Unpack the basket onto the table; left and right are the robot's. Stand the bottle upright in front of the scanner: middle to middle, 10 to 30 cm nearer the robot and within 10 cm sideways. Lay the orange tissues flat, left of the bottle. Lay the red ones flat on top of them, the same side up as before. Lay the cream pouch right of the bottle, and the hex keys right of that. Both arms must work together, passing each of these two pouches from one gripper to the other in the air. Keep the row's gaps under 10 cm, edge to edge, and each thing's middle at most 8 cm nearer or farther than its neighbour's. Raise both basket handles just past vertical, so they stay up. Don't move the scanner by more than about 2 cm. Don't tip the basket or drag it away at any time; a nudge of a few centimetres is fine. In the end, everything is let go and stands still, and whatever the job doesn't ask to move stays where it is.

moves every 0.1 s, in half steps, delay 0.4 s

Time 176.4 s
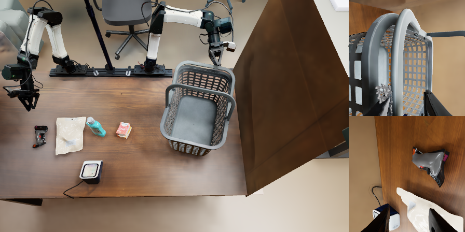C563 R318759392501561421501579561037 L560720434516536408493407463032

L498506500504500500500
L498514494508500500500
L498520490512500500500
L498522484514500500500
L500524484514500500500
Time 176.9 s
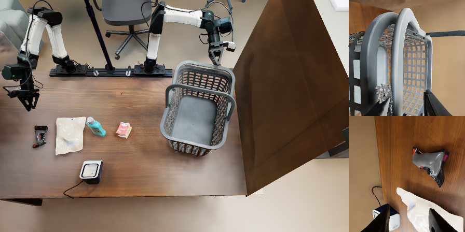C563 R318759392501561421501579561037 L560719434516535408493407463032

L502524484514500500500
L504522488512498500500
L504516488508498500500
L504510486504500500500
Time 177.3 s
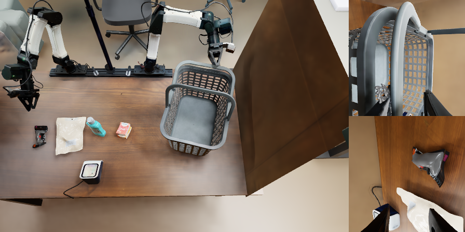C563 R318759392501561421501579561037 L559720433515537408493408462032

L504510490
L502510492
L504510494
L504510496
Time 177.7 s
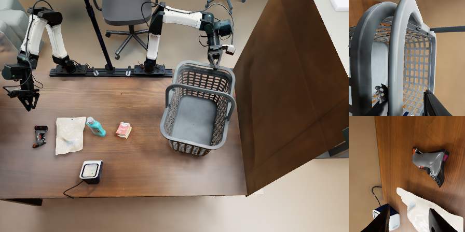C563 R318759392501561421501579561037 L558721430513539409493409460032

L504510496
L504510496
L504510496
L504512500
L504510502
L504510502
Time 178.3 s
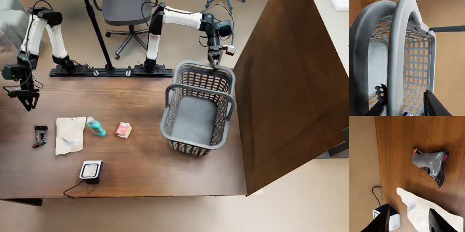C563 R318759392501561421501579561037 L558721429513539409493409460032

L504510502
L502508502
L500508502
L500506500
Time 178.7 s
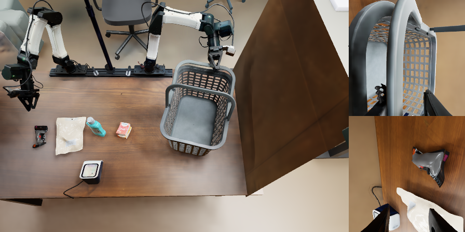C563 R318759392501561421501579561037 L558721429513539409492409459032

L500504500
hold
hold
L500490496502498498500
